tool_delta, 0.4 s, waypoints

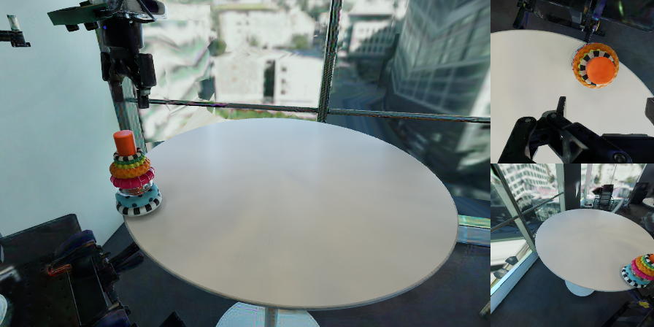R -246 169 557, -5 99 -14, -81 4 58, 88. Camera 415, 0 48 88, 100 0 0

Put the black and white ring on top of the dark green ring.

R500500500500500500499
